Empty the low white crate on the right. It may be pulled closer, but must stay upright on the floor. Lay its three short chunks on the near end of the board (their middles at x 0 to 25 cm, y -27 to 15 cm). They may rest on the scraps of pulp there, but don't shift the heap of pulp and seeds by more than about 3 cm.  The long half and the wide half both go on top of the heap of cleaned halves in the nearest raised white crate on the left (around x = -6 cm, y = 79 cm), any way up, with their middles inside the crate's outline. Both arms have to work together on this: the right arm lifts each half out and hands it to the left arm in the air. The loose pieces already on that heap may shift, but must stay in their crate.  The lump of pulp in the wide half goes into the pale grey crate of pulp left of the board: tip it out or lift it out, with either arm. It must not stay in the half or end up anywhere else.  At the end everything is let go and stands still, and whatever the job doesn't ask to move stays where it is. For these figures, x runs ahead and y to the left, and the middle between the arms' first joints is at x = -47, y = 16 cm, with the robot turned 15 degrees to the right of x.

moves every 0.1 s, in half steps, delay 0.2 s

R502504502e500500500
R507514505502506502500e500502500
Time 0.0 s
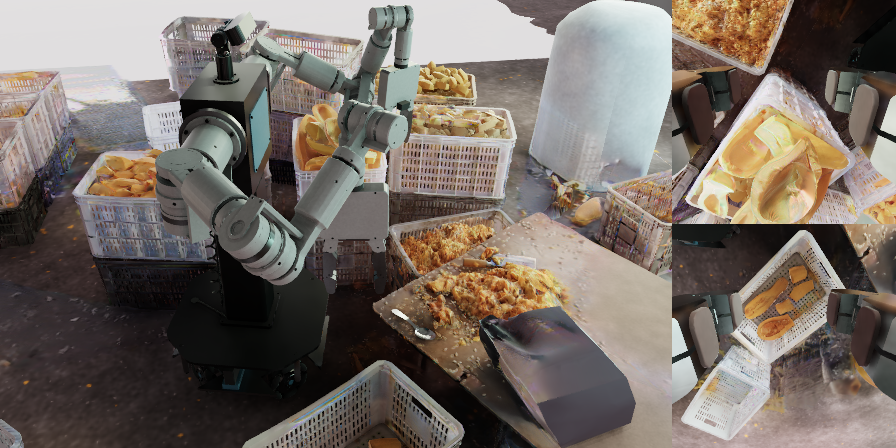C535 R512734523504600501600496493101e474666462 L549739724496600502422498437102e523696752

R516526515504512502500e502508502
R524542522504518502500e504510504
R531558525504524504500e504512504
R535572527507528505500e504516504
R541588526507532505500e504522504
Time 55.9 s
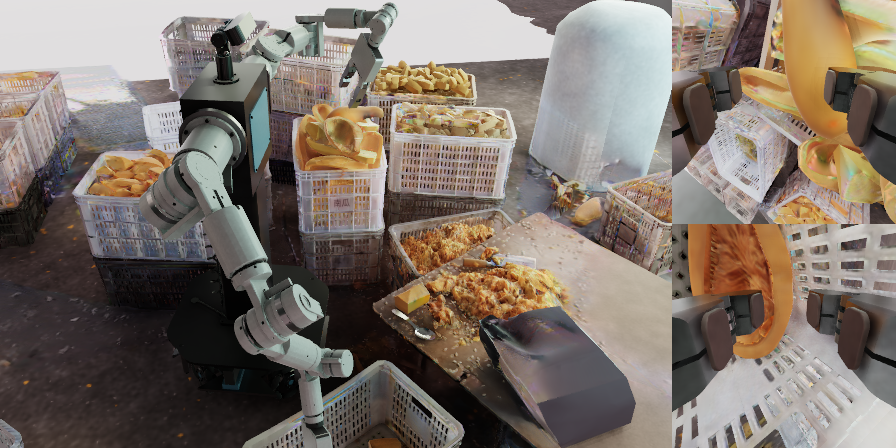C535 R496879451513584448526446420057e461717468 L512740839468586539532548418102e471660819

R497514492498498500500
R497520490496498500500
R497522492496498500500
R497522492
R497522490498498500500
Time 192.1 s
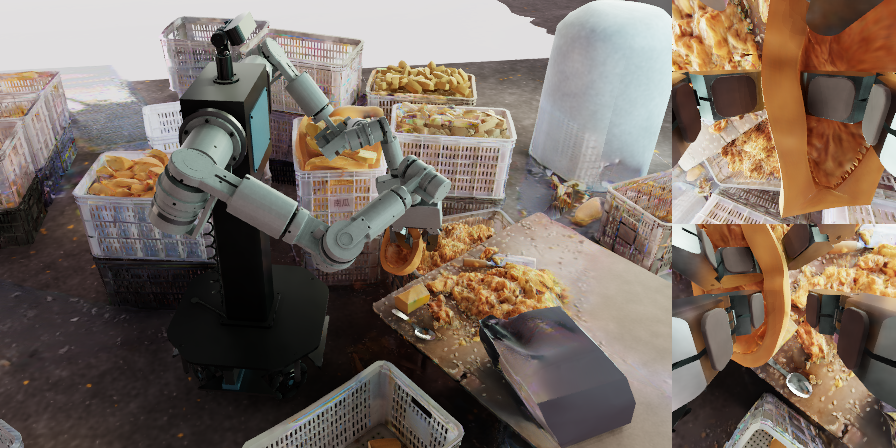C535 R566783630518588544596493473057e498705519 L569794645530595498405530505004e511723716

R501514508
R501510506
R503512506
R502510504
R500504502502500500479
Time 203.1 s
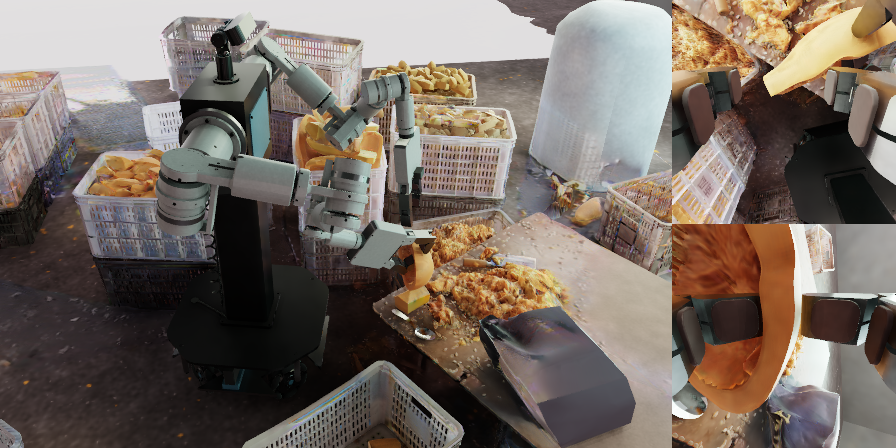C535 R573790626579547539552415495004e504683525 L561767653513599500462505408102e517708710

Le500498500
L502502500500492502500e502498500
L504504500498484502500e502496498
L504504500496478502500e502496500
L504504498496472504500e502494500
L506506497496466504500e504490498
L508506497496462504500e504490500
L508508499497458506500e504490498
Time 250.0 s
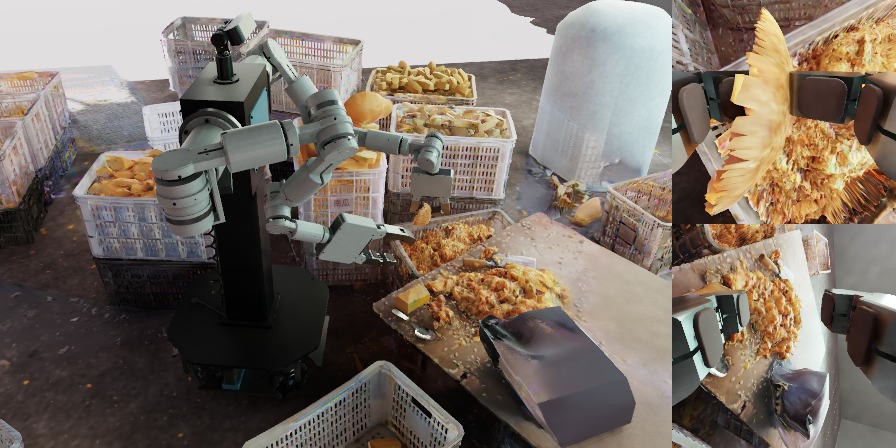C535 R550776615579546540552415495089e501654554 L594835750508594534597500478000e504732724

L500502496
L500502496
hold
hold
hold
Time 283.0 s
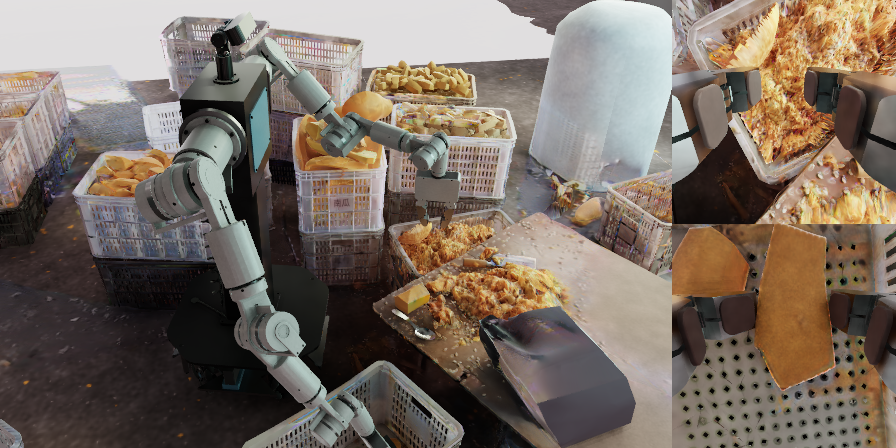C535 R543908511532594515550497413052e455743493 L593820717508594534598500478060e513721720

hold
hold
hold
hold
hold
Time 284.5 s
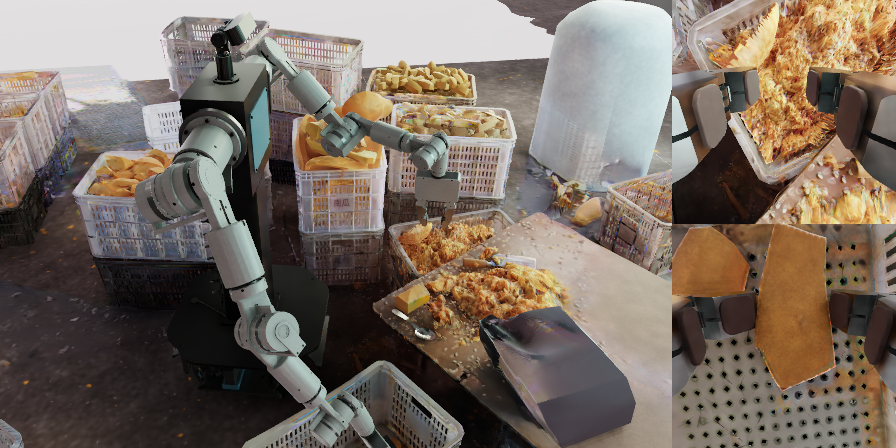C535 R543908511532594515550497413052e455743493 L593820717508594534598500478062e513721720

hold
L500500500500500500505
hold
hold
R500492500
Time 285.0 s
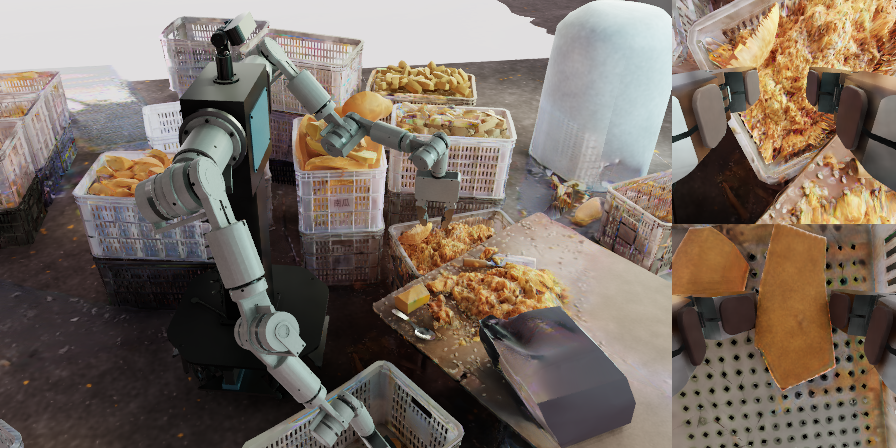C535 R543908511532594515550497413052e454743492 L593820717508594534598500478060e513721720

R500486500 L500500500500500500505
R498482496
R498478496
R500476496
R500478498
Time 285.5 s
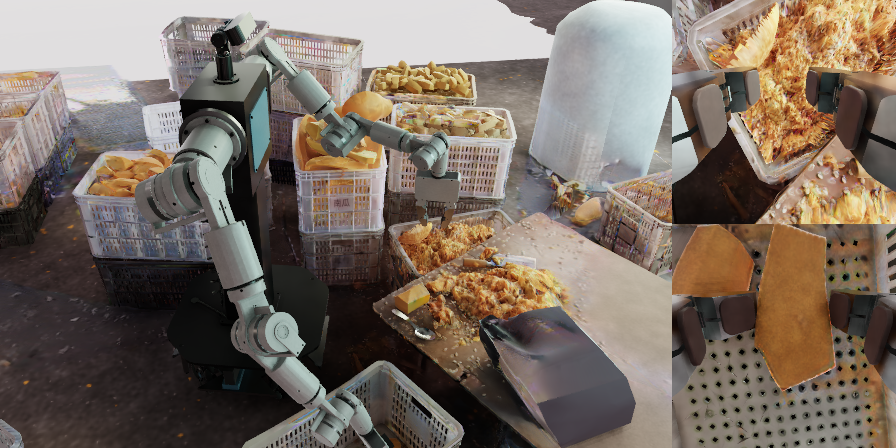C535 R541906511531594515549497413052e453741488 L593820717508594534598500478057e513721720

R500480498 L500500500500500500505
R500482496
R500490498
hold
L500500500500500500505
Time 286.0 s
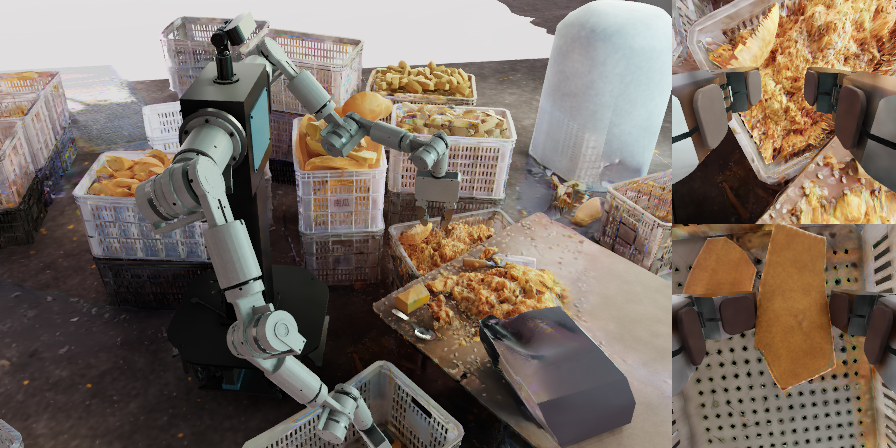C535 R541901510531594515550497413052e453737482 L593820717508594534598500478058e513721720

hold
hold
hold
L500500500500500500505
hold
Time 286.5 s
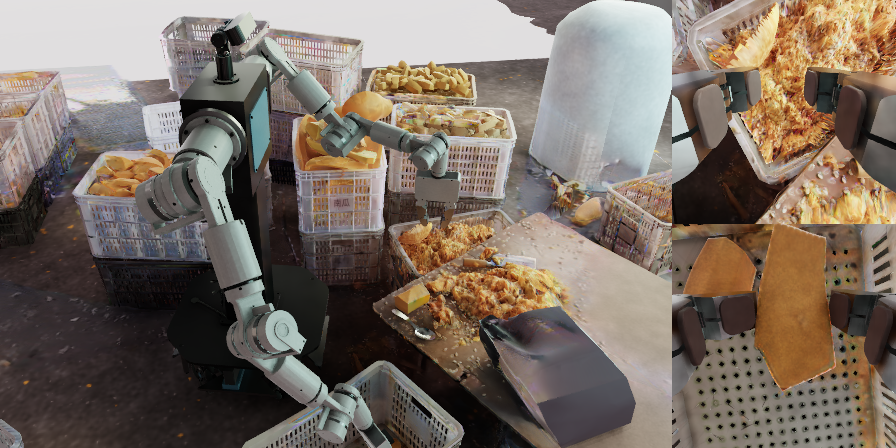C535 R541901510531594515550497413052e453737482 L593820717508594534598500478063e513721720

hold
hold
L500500500500500500505
hold
hold
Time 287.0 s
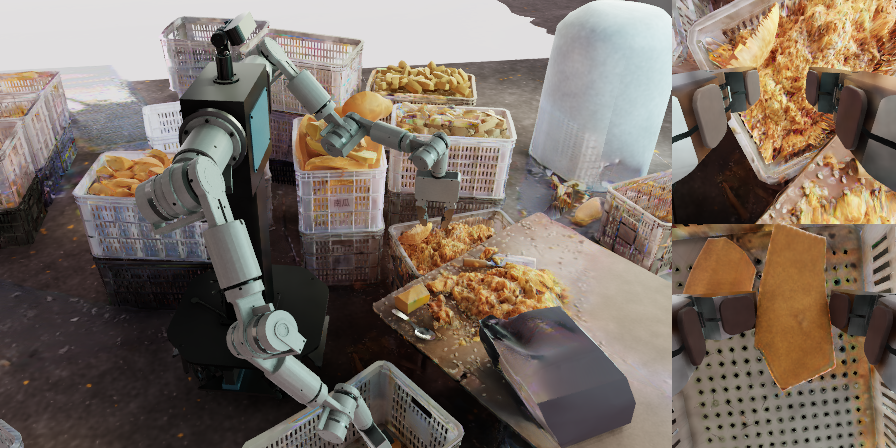C535 R541901510531594515550497413052e453737482 L593820717508594534598500478063e513721720

hold
hold
hold
hold
hold
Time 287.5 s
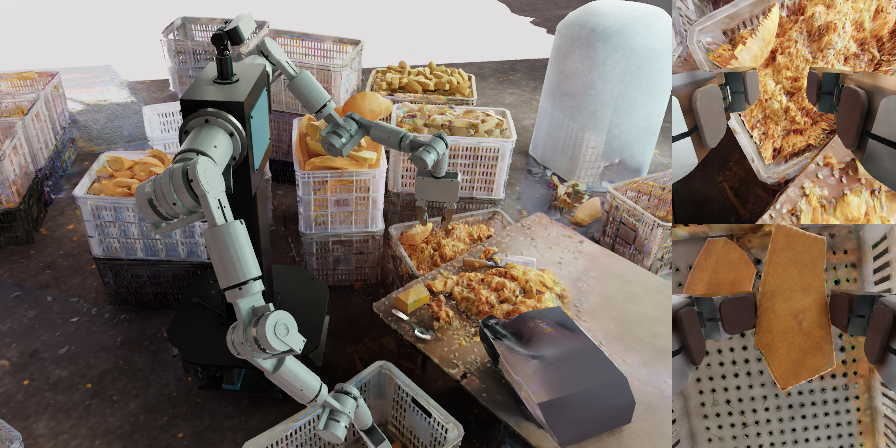C535 R541901510531594515550497413052e453737482 L593820717508594534598500478062e513721720

hold
hold
hold
hold
hold
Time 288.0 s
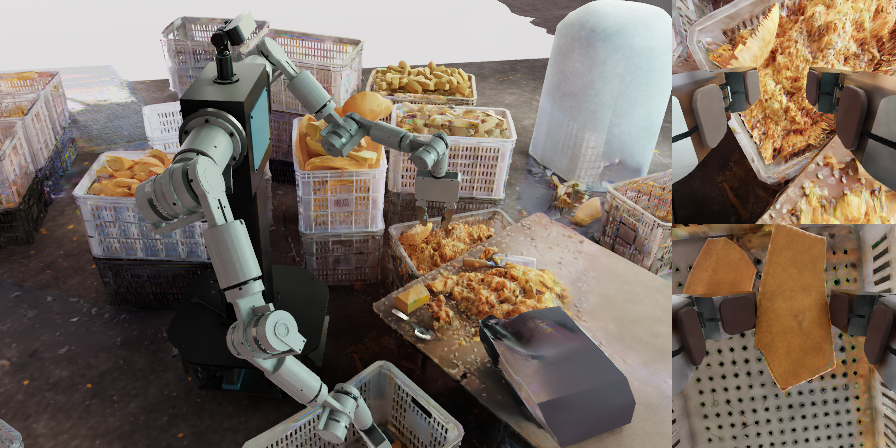C535 R541901510531594515550497413052e453737482 L593820717508594534598500478058e513721720

hold
hold
hold
hold
hold
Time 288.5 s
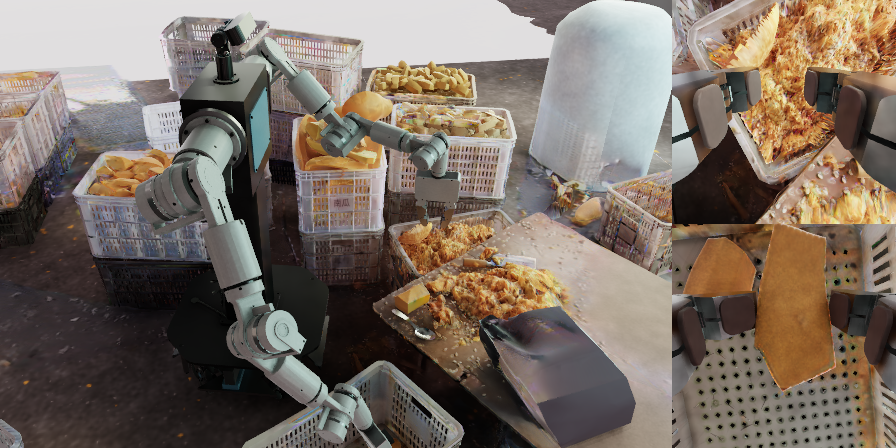C535 R541901510531594515550497413052e453737482 L593820717508594534598500478059e513721720

hold
hold
hold
L500500500500500500505
hold
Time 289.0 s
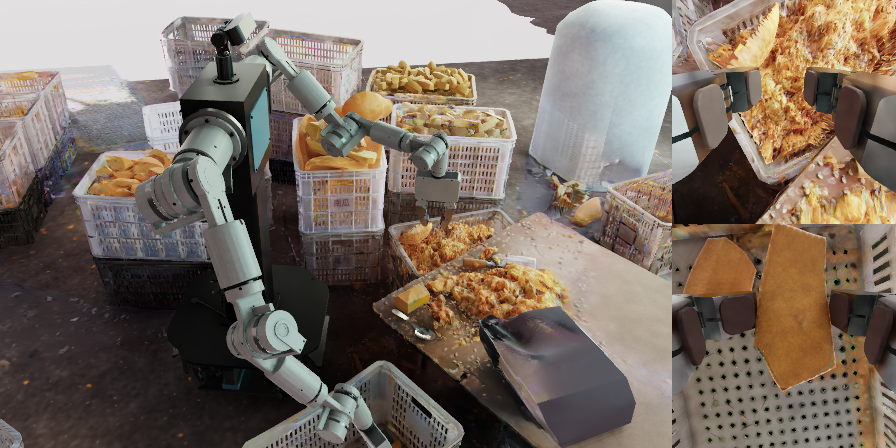C535 R541901510531594515550497413052e453737481 L593820717508594534598500478063e513721720

R504490498502502502490e503494494
R509458491509508507490e508474475
R514416480515516513490e511450451 L500500500500500500506
R511378471518520518490e511428431
R494354464517522524490e507414425
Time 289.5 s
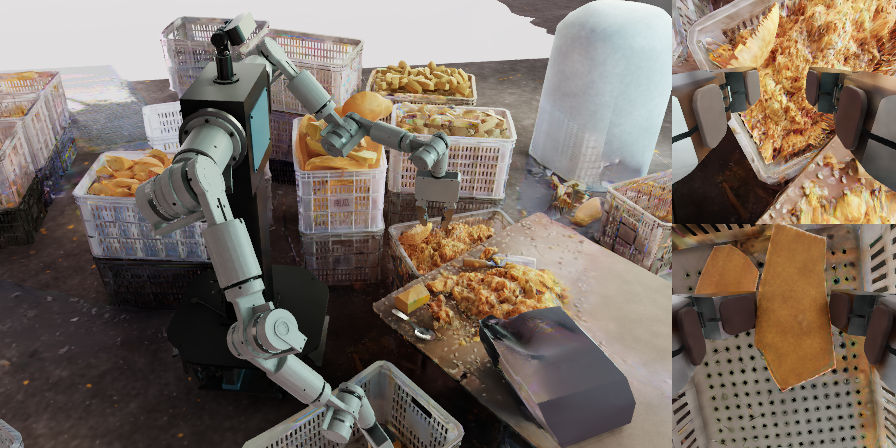C535 R542892509527595519544506410052e454730476 L593820717508594534598500478063e513721720

R476340462515524527490e498406424
R464336459513522525490e489404427 L500500502500500500506
R450354461509520525490e482414440
R452384467504516520490e481434456
R470426477503508512490e485458473
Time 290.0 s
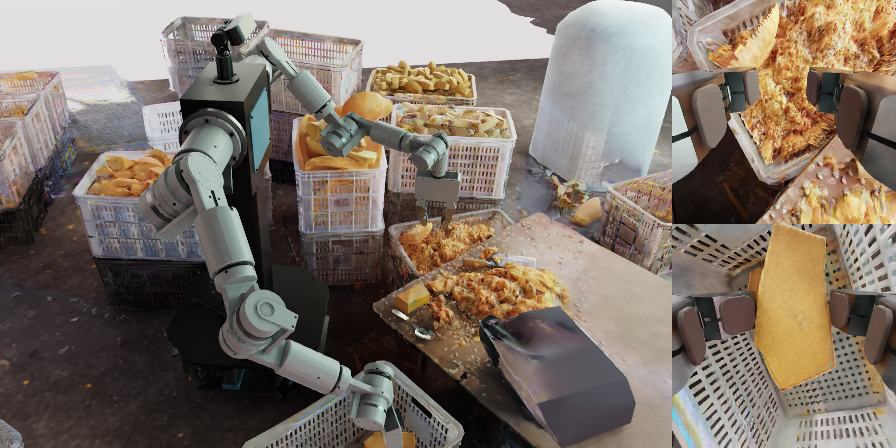C535 R533852501508596528519526405052e454711460 L593820717508594534598500478061e513721720

R489470489e495482488
R500494498
hold
hold
hold
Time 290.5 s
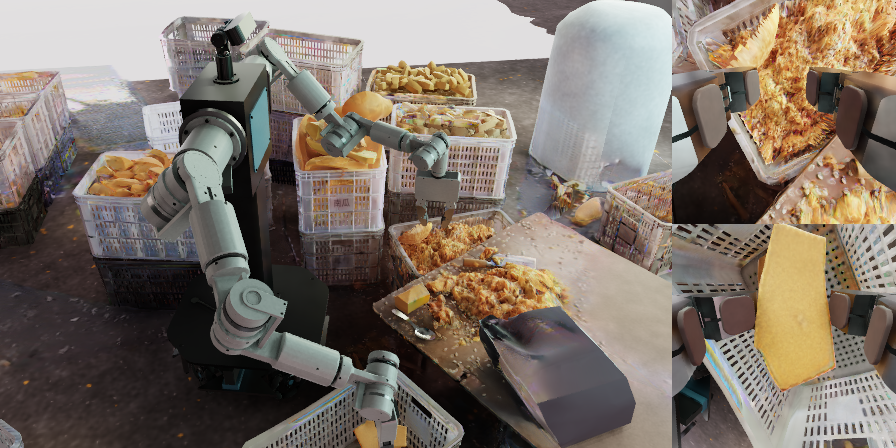C535 R529843498504596529515529405052e452703455 L593820717508594534598500478058e513721720

hold
hold
hold
hold
L500500500500500500505
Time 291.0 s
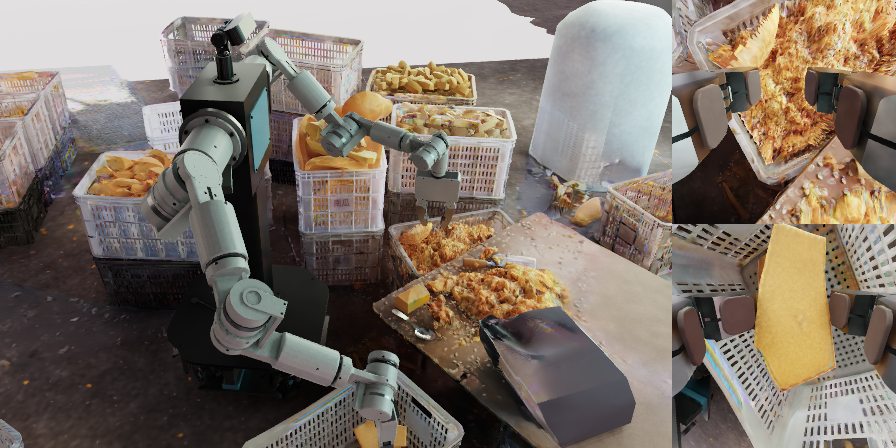C535 R529843499504596529515529405052e452703455 L593820717508594534598500478058e513721720

L500500498
hold
hold
L500500500500500500505
hold
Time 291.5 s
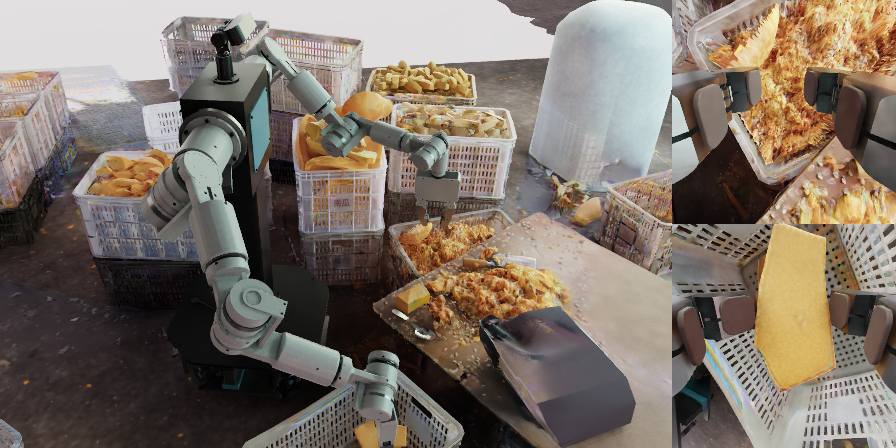C535 R529843499504596529515529405052e452703455 L593820717508594534598500478062e513721720

hold
hold
hold
hold
hold
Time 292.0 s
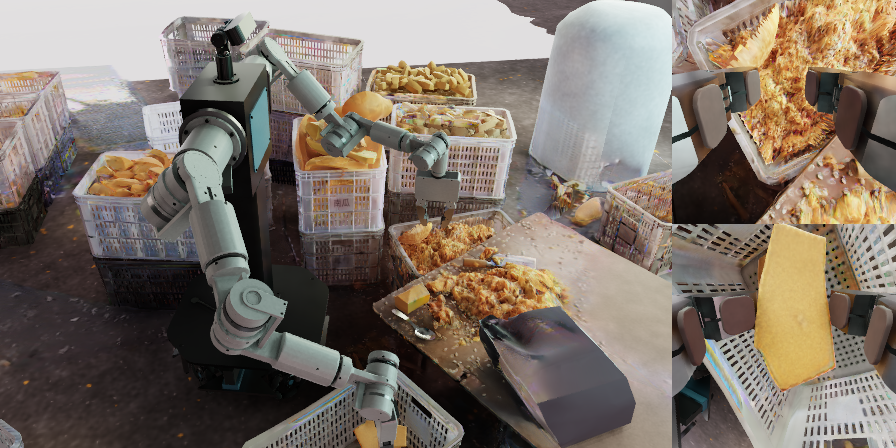C535 R529843499504596529515529405052e452703455 L593820717508594534598500478063e513721720

hold
hold
L500498500500500500505
L500500500
hold
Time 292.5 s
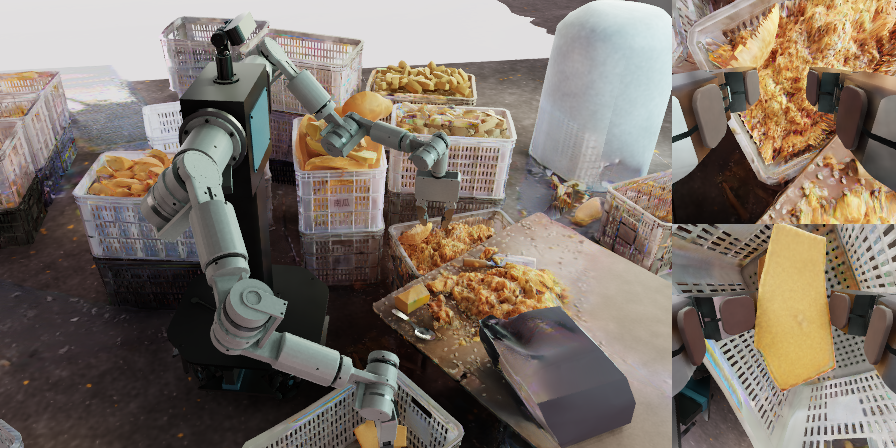C535 R529843499504596529515529405052e452703455 L593820717508594534598500478063e513721720

hold
L500500500500500500505
hold
hold
hold
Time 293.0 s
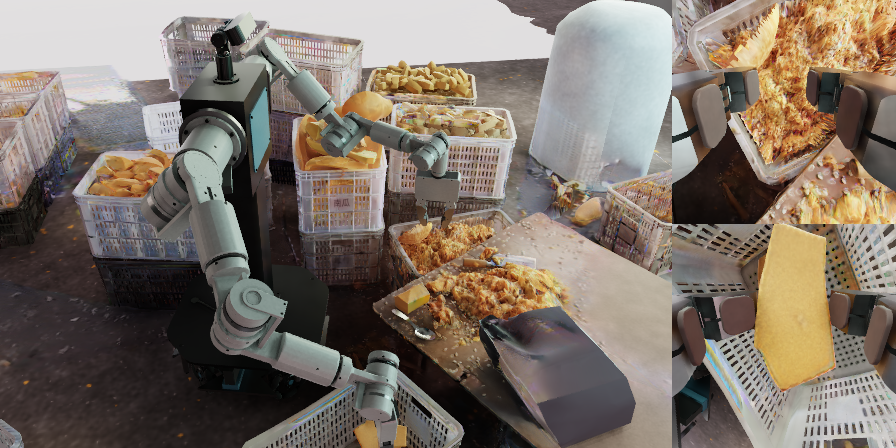C535 R529843499504596529515529405052e452703455 L593820717508594534598500478062e513721720

hold
hold
R537472551502496496490e521502512
R610402654505488489490e570504541
R659338727506482483490e609498567
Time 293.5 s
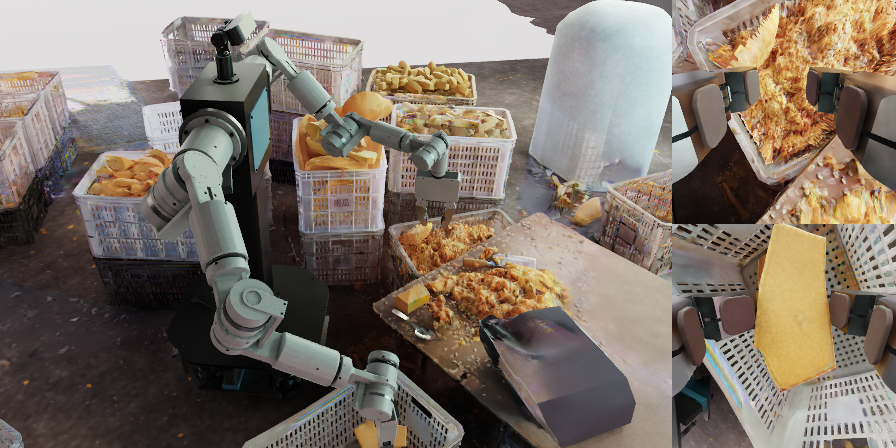C535 R531842500503596529515528405052e455703457 L593820717508594534598500478058e513721720

R607390644505488485490e571496547 L500500500500500500505
R559430583501492490490e541494528
R524466536e522496516
R512482521
R500498504 L500500500500500500505
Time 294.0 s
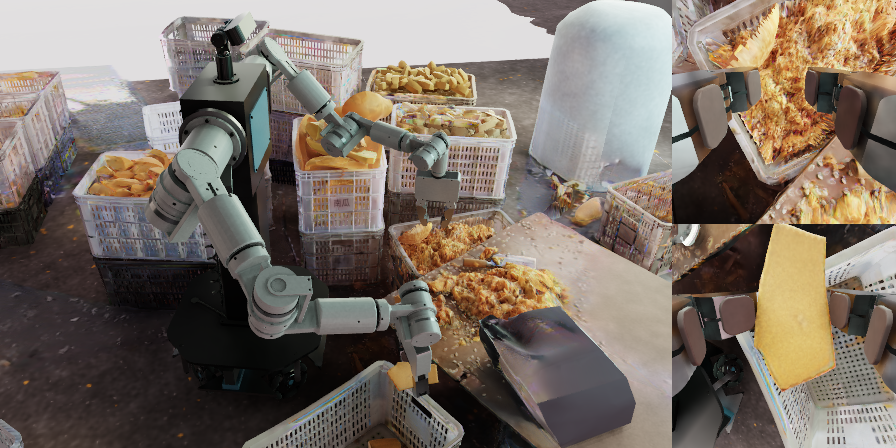C535 R556815537511594533528529409052e469703465 L593820717508594534598500478058e513721720

hold
hold
hold
L500500500500500500505
hold
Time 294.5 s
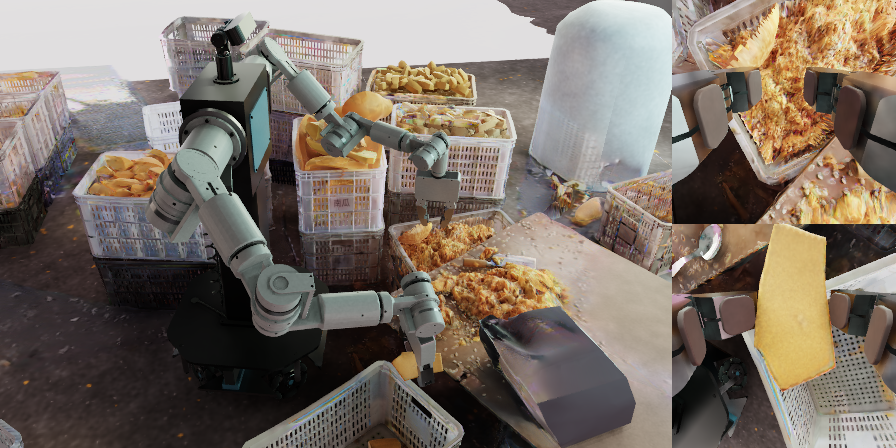C535 R556815536511594533528529408052e470703466 L593820717508594534598500478061e513721720

hold
hold
hold
hold
hold
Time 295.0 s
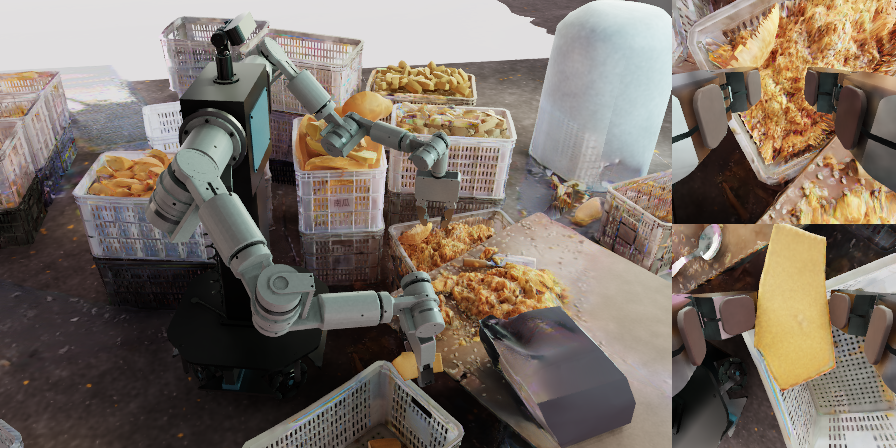C535 R556815536511594533528529408052e470703466 L593820717508594534598500478063e513721720

hold
hold
L500500500500500500505
hold
hold
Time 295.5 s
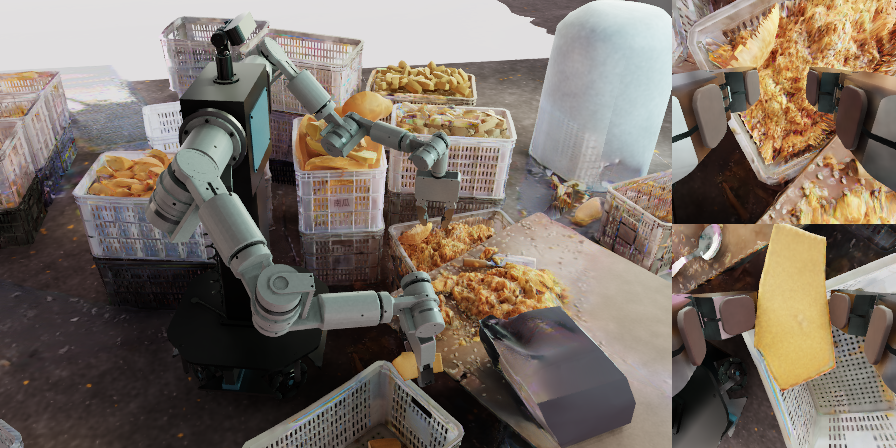C535 R556815536511594533528529408052e470703466 L593820717508594534598500478062e513721720

hold
L500500500500500500506
hold
hold
hold
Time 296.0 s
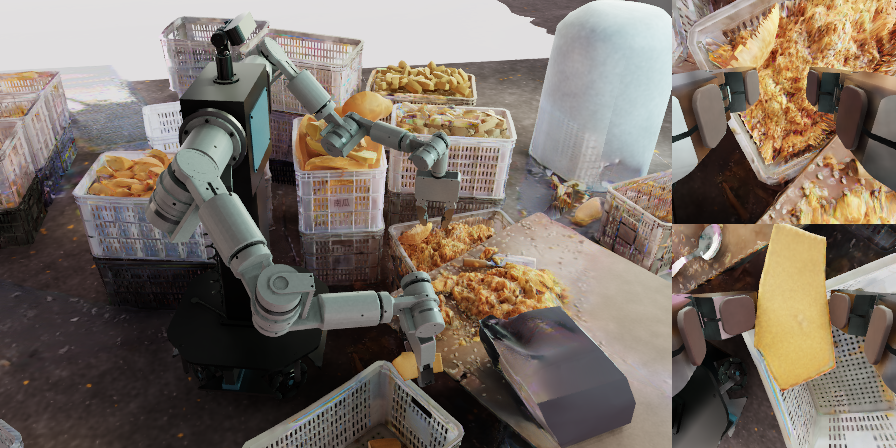C535 R556815536511594533528529408052e470703466 L593820717508594534598500478060e513721720

L500500500500500500506
hold
hold
R507508509498502500490e511502511
R527528531492506501490e534508537 L500500500500500500505
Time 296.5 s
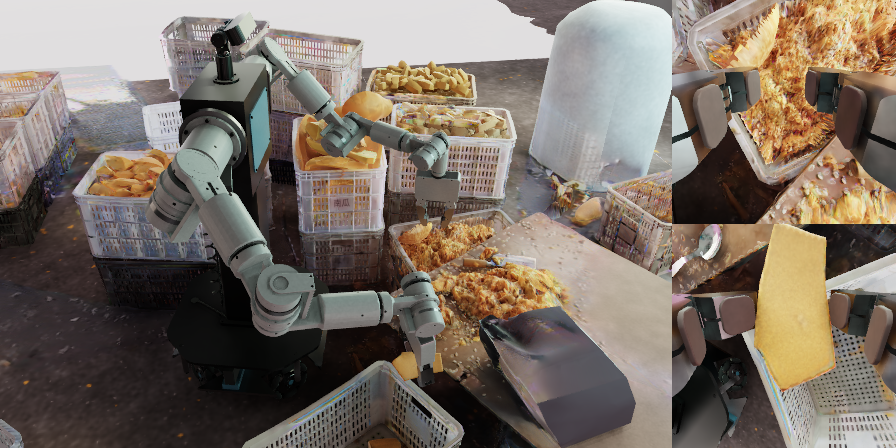C535 R556815536511594533528529408052e472703469 L593820717508594534598500478058e513721720

R554548561486508497490e563510570
R579554587479510492490e582508600
R595546601477510486490e589502622
R605526608476508480490e581492631 L500498500500500500505
R603504602478504476490e569484626
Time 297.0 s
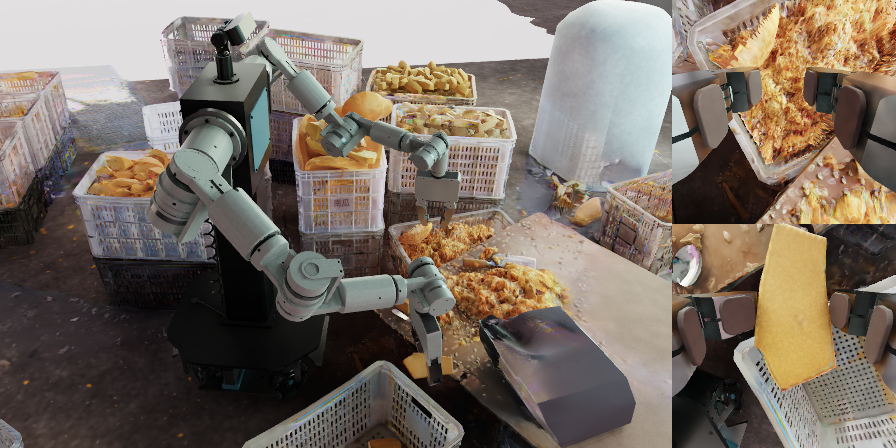C535 R571828550517597517519514403052e484704485 L593820717508594534598500478060e513721720

R587486590484500478490e548482602
R556486557490500485490e526488564
R520492524497500494490e511494525
R503498506
hold
